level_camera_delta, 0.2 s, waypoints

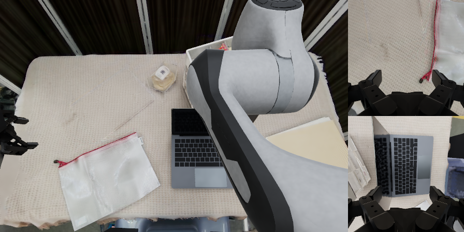R 148 540 192, 1 98 -19, 1 -19 -98, 82. L -460 640 170, 29 94 18, 53 0 -85, 85. Camera 831, 0 94 34, 100 0 0

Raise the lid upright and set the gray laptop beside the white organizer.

R516491482500501501503 L500500500500500500501
